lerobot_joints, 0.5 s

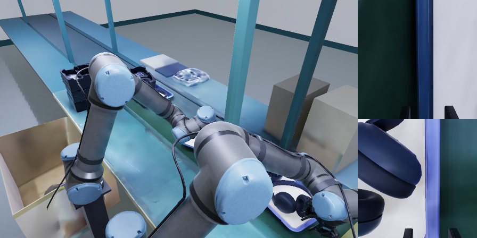R joints -115 -125 -86 -67 112 -17, 572 -511 66, 6 37 -93, -15 -91 -38, 35. L joints -103 -113 -114 -25 101 -123, 577 -4 64, 34 14 -93, 86 35 37, 34. Camera -140 -644 905, 51 65 -56, 79 -62 0
{"right_j1.pos": -114.8, "right_j2.pos": -124.8, "right_j3.pos": -86.5, "right_j4.pos": -66.6, "right_j5.pos": 111.6, "right_j6.pos": -17.0, "right_grip.pos": 40, "left_j1.pos": -103.1, "left_j2.pos": -113.4, "left_j3.pos": -113.8, "left_j4.pos": -24.8, "left_j5.pos": 100.9, "left_j6.pos": -123.0, "left_grip.pos": 39}

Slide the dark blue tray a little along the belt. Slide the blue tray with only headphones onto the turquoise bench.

{"right_j1.pos": -114.3, "right_j2.pos": -125.5, "right_j3.pos": -87.4, "right_j4.pos": -64.9, "right_j5.pos": 111.7, "right_j6.pos": -16.5, "right_grip.pos": 40, "left_j1.pos": -102.8, "left_j2.pos": -115.2, "left_j3.pos": -113.7, "left_j4.pos": -23.1, "left_j5.pos": 100.7, "left_j6.pos": -122.7, "left_grip.pos": 39}
